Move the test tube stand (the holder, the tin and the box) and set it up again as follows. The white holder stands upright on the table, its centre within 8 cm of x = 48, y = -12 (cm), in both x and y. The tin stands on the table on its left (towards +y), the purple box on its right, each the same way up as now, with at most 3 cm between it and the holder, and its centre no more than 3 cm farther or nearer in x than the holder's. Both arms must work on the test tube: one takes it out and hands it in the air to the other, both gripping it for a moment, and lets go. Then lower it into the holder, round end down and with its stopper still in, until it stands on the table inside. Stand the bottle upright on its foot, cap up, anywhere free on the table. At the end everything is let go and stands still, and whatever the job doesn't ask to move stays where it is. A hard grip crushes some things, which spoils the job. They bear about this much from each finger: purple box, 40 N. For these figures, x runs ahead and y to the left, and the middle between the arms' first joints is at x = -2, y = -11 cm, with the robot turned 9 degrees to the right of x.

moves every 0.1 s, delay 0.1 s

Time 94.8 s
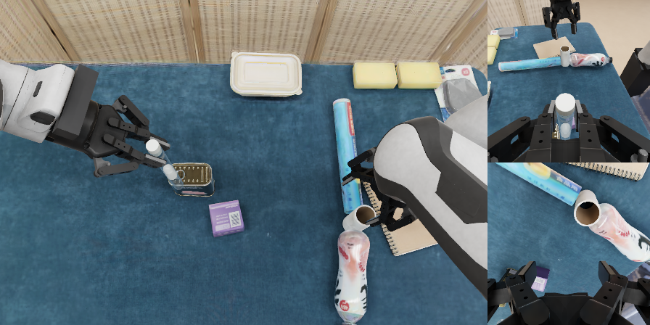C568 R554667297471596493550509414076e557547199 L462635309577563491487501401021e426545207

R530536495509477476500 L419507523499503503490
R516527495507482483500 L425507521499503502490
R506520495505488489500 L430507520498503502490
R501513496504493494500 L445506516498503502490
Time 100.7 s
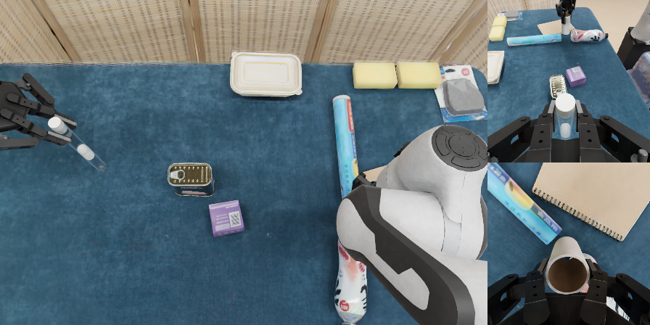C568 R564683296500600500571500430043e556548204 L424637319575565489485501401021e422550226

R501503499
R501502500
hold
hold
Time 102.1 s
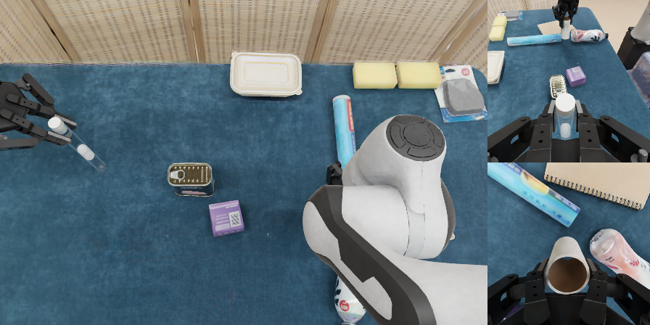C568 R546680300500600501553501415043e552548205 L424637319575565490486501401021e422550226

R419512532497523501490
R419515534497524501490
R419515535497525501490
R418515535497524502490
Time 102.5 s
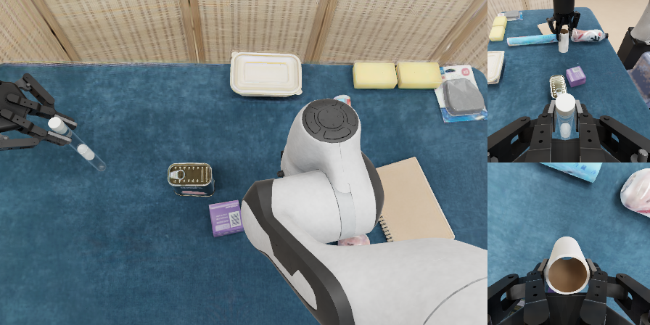C568 R522682307500600501531501405043e545552211 L424637319575565489485501401021e422550226

R417514535498523502490
R425517531498522502490
R432520528497520502490
R450524521497515502490
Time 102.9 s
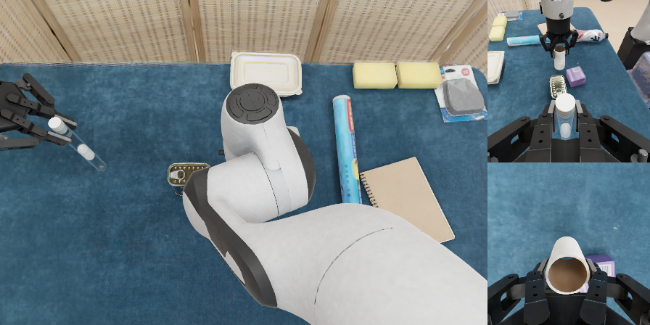C568 R499685314501600501508501400043e536558220 L424637319575565489485501401021e422550226

R464526516497510503490
R477523511497506503490
R484518508498504503490
R487511507498503504490
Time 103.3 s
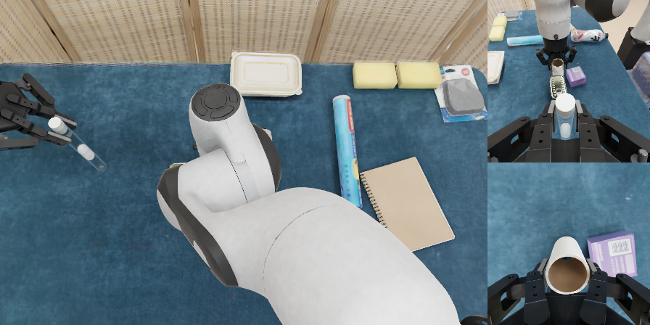C568 R490692317502600500499500400043e530564226 L424637319575565489485501401021e422550226

R486507507499502504490
R486505506499502505490
R486504506499502505490
R487504505499502505490
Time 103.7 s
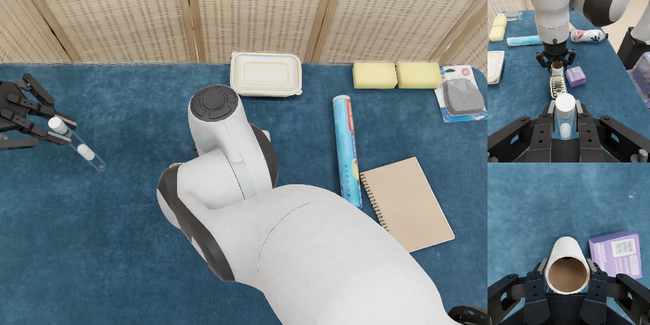C568 R490694317503600499499499400043e529566228 L424637319575565489485501401021e422550226

R487504505499502504490
R487503505499502504490
R487503506500502504490
R487503506500502504490
R490503505500502504490
R493503504499501503490
R497502502
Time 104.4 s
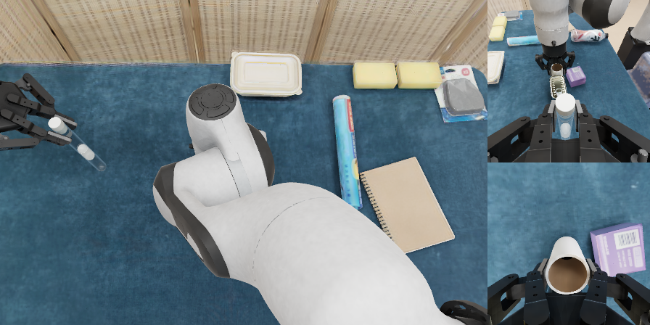C568 R487695318500600499497499400043e528567229 L424637319575565489485501401021e422550226

R500501502
hold
hold
hold
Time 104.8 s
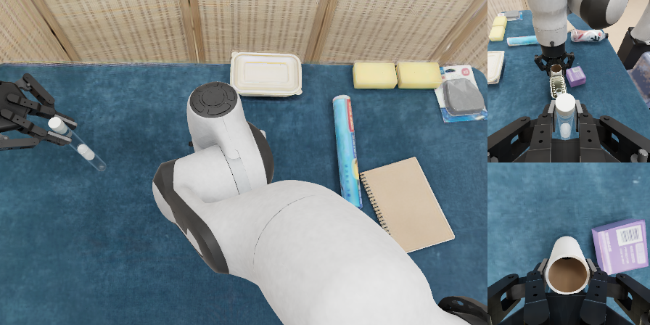C568 R486695319499600499495499400043e528567229 L424637319575565489485501401021e422550226

hold
hold
R501501499500499500533
R501501499500500500533
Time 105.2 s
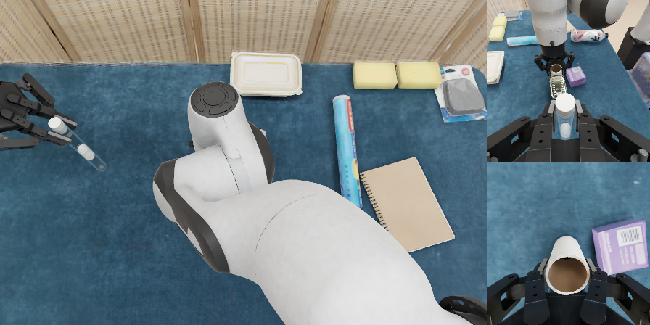C568 R486695319498600499497499400043e529567229 L424637319575565489485501401021e422550226

R502490498500500500533
R502478497500500500526
R503459493500512500523
R504443486500524499511
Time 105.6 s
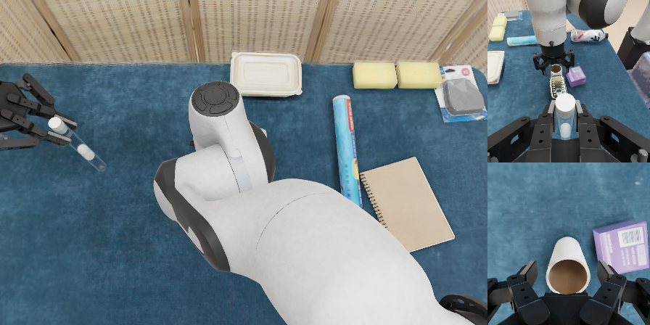C568 R487694320498600499496499400075e529567229 L424637319575565489485501401021e422550226

R506429473500540499508
R507421462500549498500
R508438452500552498500
R510459445500552498500
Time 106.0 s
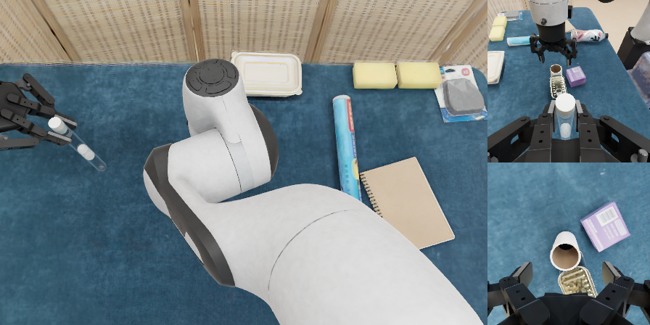C568 R486678318498600499460499408085e531561222 L424637319575565489485501401021e422550226

R512498443500554498500
R515527443500555498500
R514546455500553498500
R513552466501550499500
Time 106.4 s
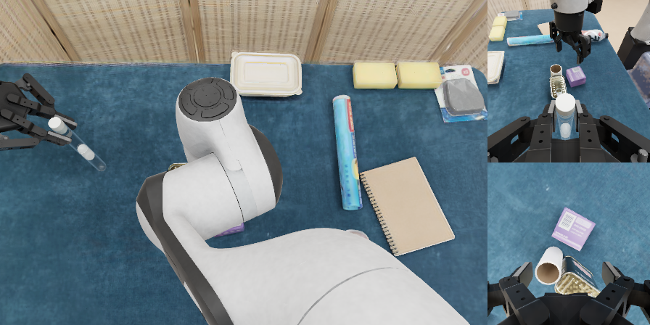C568 R487677305499600499418499442085e533555214 L424637319575565489485501401021e422550226

R509544478501538499500
R506536488502527499500
R504521494502516499500
R502508495502509500500
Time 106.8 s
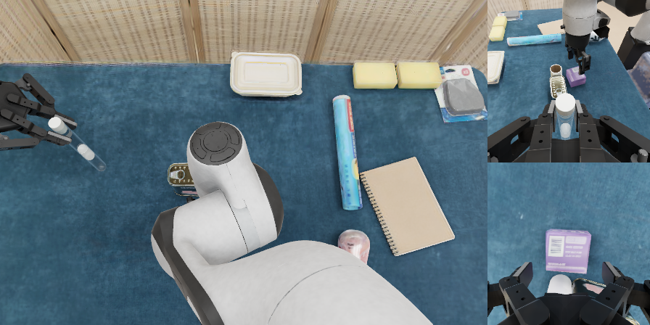C568 R490691299500600499403500474085e531557215 L424637319575565489485501401021e422550226

R502499495501506500500
R501495495501505500500
R501494495502504500500
R501494495502504500500
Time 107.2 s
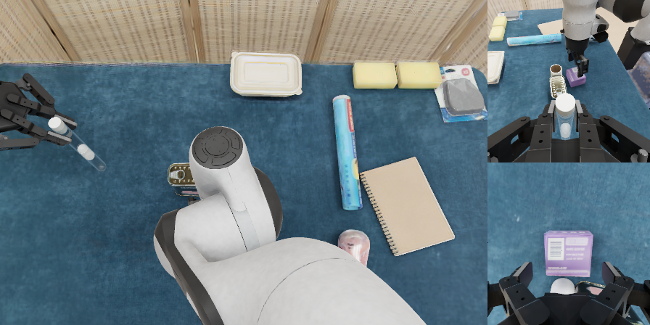C568 R490693299500600499402500478085e529558217 L424637319575565489485501401021e422550226

R501494494
R501495493
R502495493
R503496495
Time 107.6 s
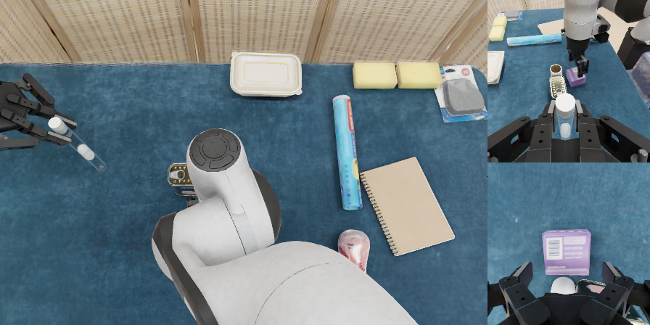C568 R489693299501600500402501481085e529558216 L424637319575565489485501401021e422550226

R503497497
R502498499
hold
hold
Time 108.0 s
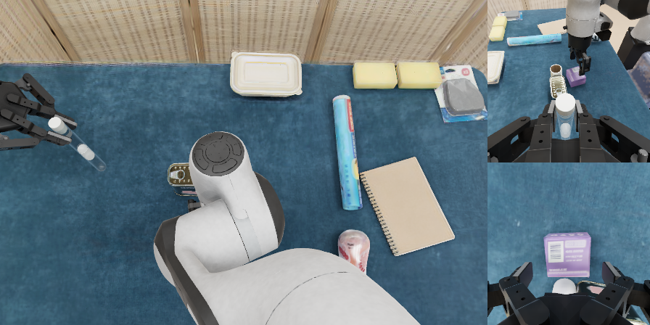C568 R490692297500600501402500482085e530557215 L424637319575565489485501401021e422550226

R500502502
R500502502
R500502502
R500502502
R500502502
R500502502
R500502502
R499510504
R497519506
R497531505
R497542505
R497542504
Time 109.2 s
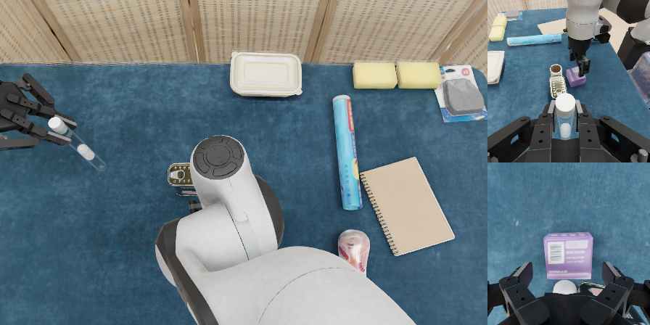C568 R490695298501600501402501481085e529558216 L424637319575565489485501401021e422550226

R496539504
R496532502
R496525501
R495516502e490511508
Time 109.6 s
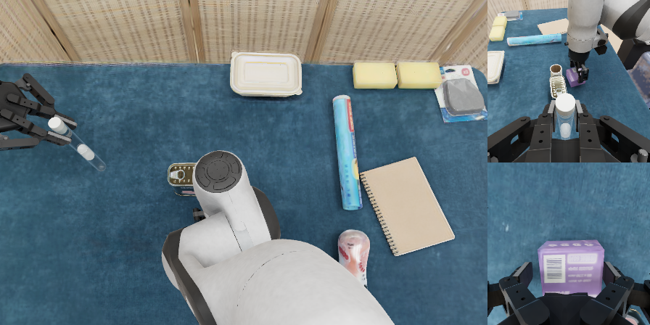C568 R491706297502600502402503481085e525563221 L424637319575565490486501401021e422550226

R494509503e492508505
R494504504
R494502505
R495502505
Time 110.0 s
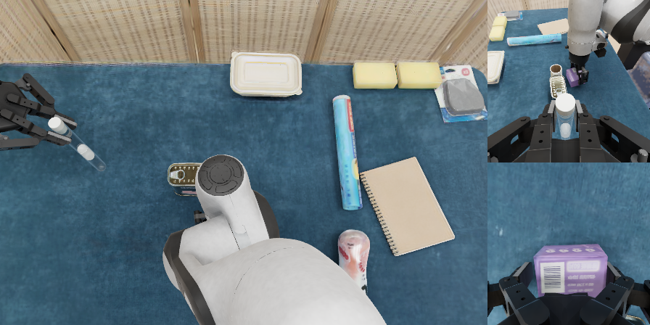C568 R491709297501600501402501482085e524564222 L424637319575565490486501401021e422550226

R496503504
R498503503499499500480
R499503501499499500480
R500502500499500500481
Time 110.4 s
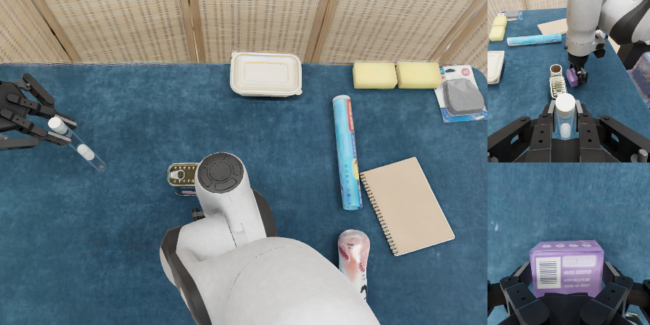C568 R490709298500600501402500481076e523565223 L424637319575565490486501401021e422550226

hold
R502494498
R502487497
R502476496
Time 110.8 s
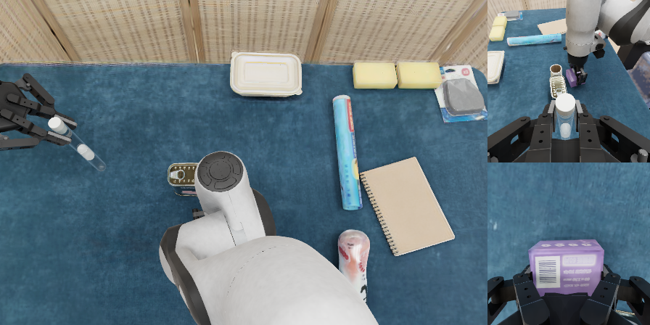C568 R490709298500600501402500481065e523565223 L424637319575565490486501401021e422550226

R502464495
R501459496
R500457497
R501466496
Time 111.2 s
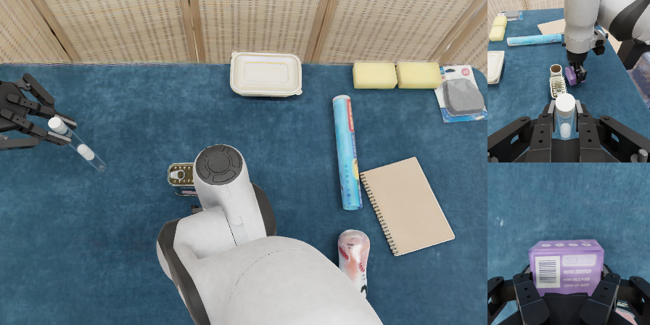C568 R489704299500600500402500481065e523563221 L424637319575565490486501401021e422550226

R503477495
R505486494
R506490493
R506491493
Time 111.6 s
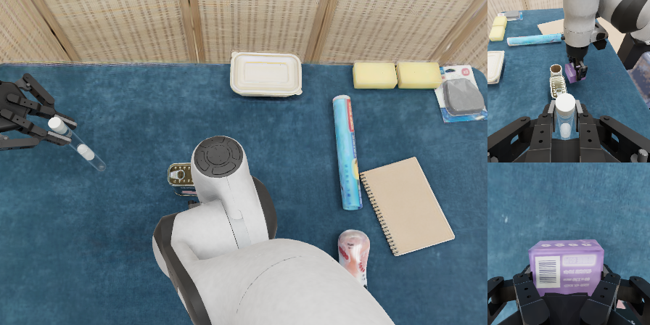C568 R488699299499600500402499481065e525561218 L424637319575565490486501401021e422550226

R506491494
R506491494
R505491494
R504493494
R503496495
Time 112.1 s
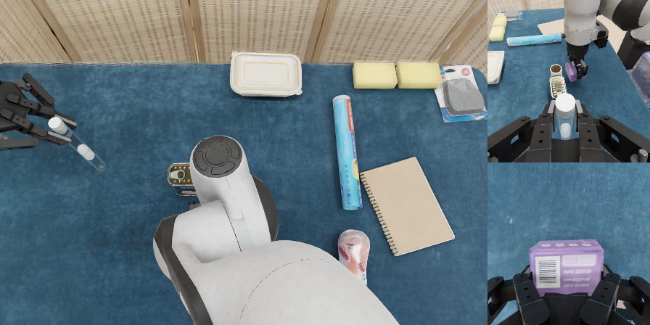C568 R489698299500600500402500480065e526560217 L424637319575565489485501401021e422550226

R501499498
R500502500
R499503501
R499503502
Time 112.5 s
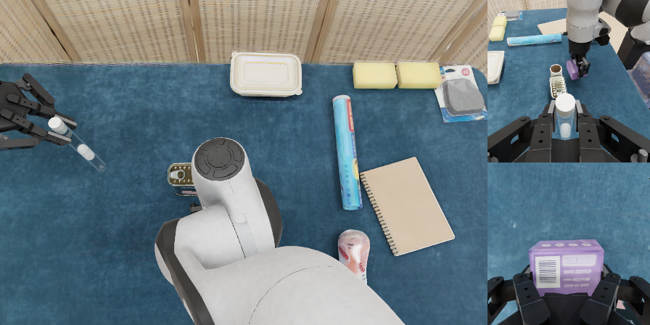C568 R490696297500600500402500481065e528558216 L424637319575565489486501401021e422550226

R499503502
R499502503
R499502503
R499502503
R499502503
R499502503
R507503501500494500500
R515504500500487500500
R532505497500476500500
R546505494500467500500
R553504495500458501500
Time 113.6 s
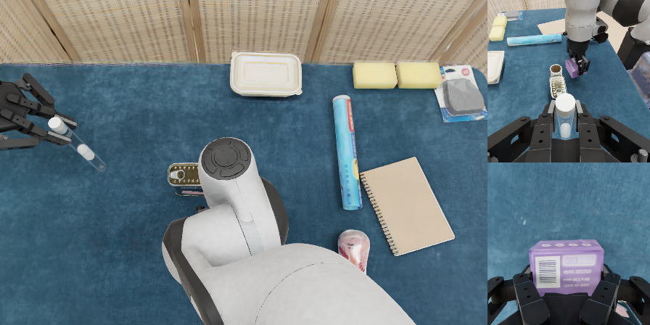C568 R495698298501600500405501468065e529558217 L424637319575565489486501401021e422550226

R554501497500452501500
R541498508500448502500
R527496517501447502500
R506497535501447502500
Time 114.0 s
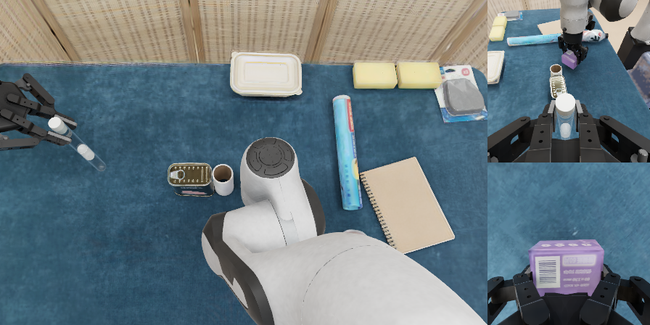C568 R511701300502600499431501428065e534558220 L424637319575565489486501401021e422550226

R489499551501447502500
R479507554500451501500
R476517551499455500500
R479526537498467500500
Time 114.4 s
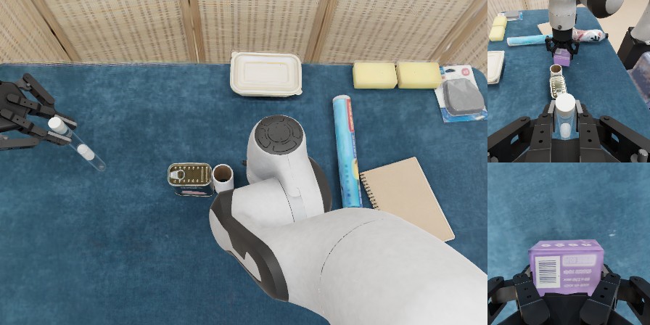C568 R511699311501600502476502403065e537561225 L424637319575565489486501401021e422550226

R483530524498478500500
R488526514498487500500
R491519509498493500500
R493512507499495501500
